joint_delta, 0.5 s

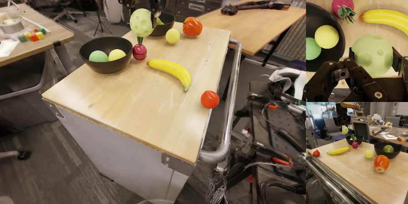R joints 7 9 0 -108 -1 118 -83, 598 76 157, 2 1 -100, -100 0 -2, 55. Camera 407 443 300, 27 -62 -73, -91 -40 0

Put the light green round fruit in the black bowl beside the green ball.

R480704500784496407415460
